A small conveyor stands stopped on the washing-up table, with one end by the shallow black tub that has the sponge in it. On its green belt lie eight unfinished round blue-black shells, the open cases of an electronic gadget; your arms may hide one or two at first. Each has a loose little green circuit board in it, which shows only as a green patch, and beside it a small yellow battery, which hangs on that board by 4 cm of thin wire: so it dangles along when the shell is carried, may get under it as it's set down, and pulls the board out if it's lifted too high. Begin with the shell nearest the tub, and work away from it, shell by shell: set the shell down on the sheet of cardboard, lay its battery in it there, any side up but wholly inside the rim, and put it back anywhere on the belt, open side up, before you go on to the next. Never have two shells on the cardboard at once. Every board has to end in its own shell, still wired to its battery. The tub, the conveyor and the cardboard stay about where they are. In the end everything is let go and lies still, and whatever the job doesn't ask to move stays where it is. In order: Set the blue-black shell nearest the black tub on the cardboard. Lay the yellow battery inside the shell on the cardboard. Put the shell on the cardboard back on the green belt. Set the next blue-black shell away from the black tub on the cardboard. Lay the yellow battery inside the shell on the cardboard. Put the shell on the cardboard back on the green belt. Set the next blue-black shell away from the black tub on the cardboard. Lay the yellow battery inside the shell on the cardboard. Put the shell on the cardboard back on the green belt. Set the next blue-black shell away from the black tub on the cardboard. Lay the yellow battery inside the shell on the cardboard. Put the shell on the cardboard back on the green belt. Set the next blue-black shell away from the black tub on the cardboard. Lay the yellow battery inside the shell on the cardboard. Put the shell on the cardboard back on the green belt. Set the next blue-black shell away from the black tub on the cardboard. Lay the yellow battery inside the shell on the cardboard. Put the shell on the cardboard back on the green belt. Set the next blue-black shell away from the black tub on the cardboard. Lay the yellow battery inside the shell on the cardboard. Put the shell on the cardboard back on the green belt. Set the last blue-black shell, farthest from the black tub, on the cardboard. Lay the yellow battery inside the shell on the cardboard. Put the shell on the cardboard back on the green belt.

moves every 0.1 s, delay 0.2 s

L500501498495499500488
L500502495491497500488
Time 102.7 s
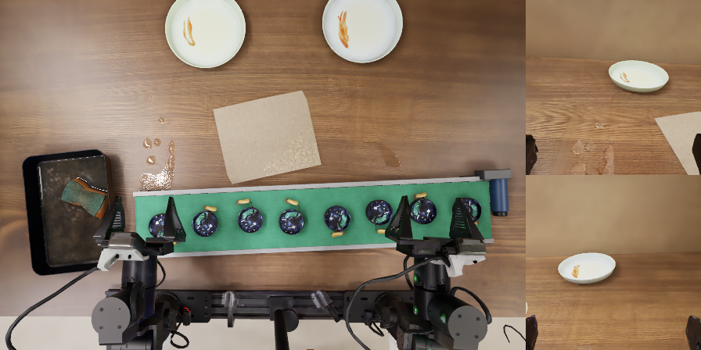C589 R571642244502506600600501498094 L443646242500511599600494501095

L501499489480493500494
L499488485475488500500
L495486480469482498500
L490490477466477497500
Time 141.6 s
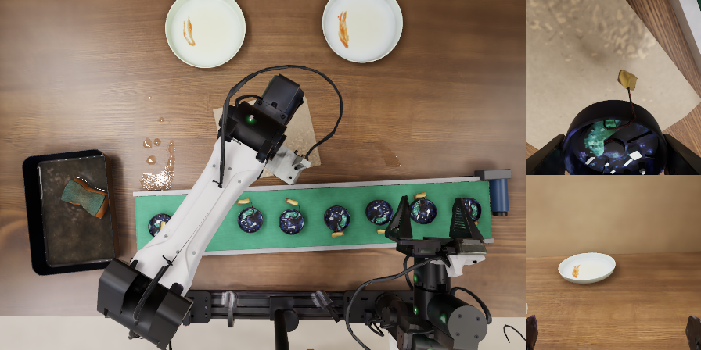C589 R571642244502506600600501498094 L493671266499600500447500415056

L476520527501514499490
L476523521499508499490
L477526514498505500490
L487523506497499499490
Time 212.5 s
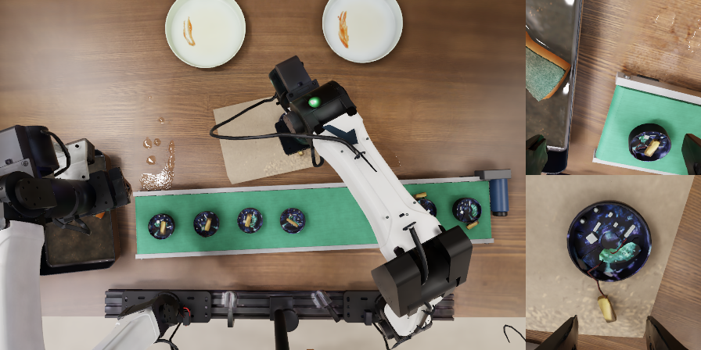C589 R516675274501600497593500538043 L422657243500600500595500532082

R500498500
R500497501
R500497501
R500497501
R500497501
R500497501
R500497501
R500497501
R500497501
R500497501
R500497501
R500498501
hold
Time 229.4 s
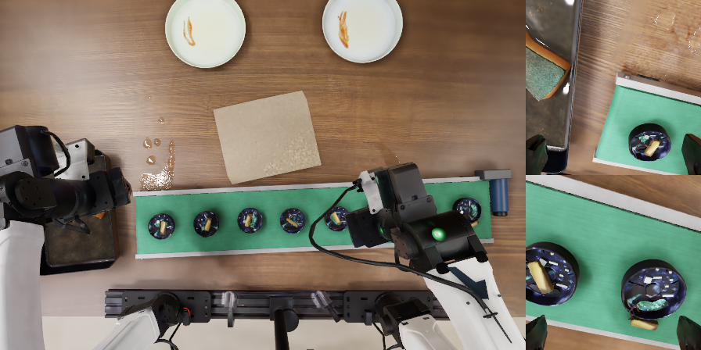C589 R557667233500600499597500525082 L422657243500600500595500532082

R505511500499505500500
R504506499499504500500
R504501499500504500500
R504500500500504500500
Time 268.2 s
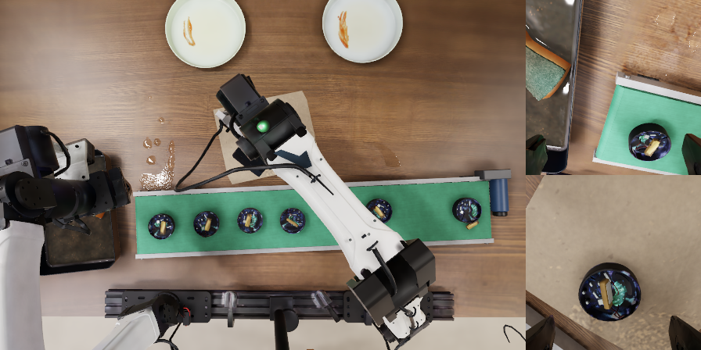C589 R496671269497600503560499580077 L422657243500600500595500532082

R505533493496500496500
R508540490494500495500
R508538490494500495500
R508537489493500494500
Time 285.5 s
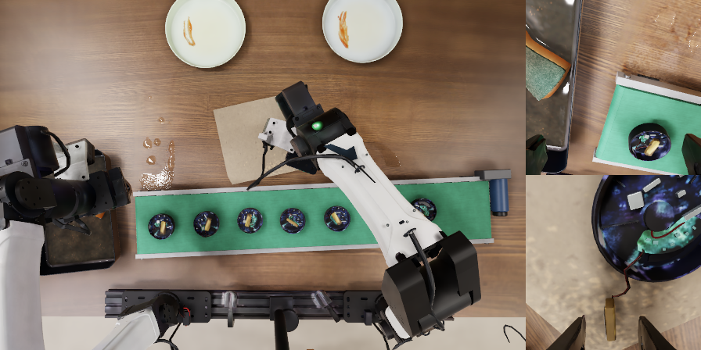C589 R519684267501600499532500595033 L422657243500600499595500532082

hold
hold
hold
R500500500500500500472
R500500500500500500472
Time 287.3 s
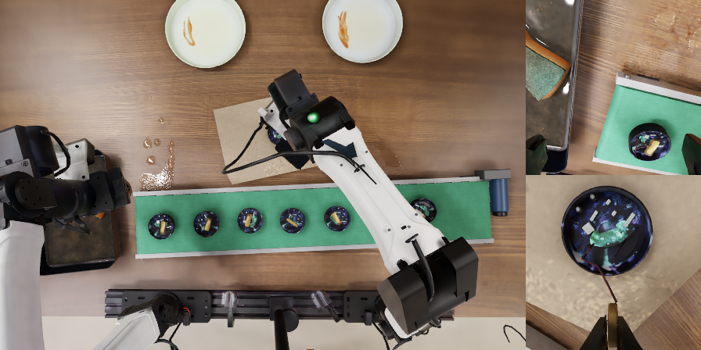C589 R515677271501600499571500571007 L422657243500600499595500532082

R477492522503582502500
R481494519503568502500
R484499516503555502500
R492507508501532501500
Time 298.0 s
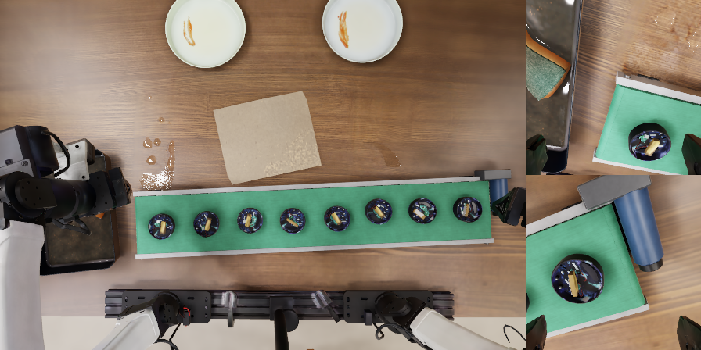C589 R621659237500600499596500473083 L422657243501600499595500532082

R507501499
R504501499
hold
hold
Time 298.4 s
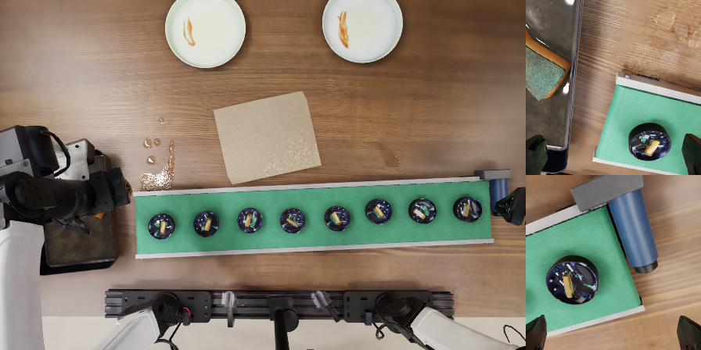C589 R623659237499600499596500473083 L422657243501600499595500532082

hold
hold
hold
hold
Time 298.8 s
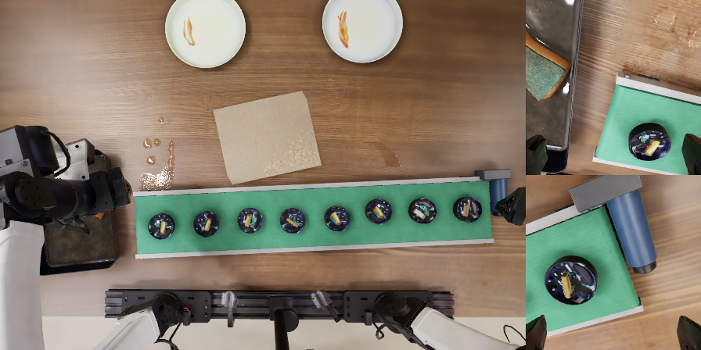C589 R623659237499600499596500473083 L422657243501600499595500532082

hold
hold
hold
hold
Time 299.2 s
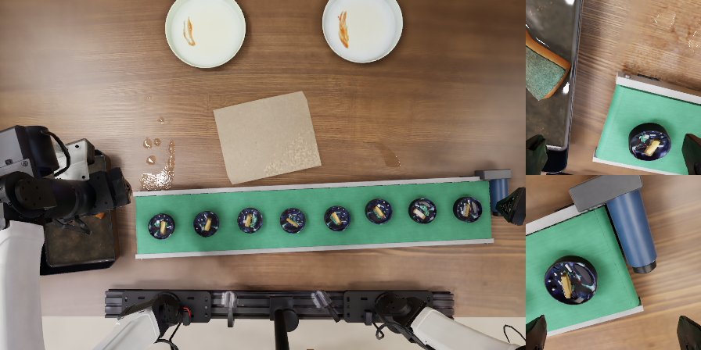C589 R623659237499600499596500473083 L422657243501600499595500532082

hold
hold
hold
hold
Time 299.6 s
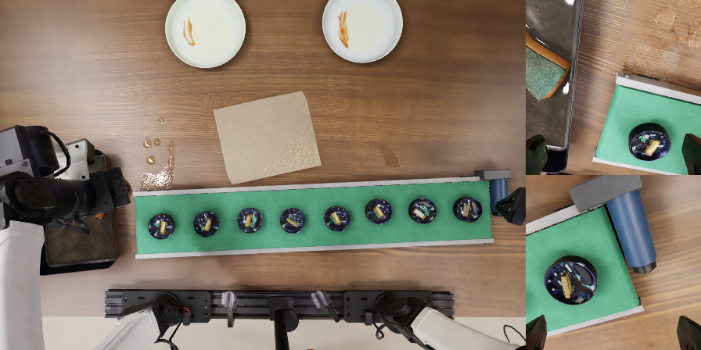C589 R623659237499600499596500473083 L422657243501600499595500532082

done
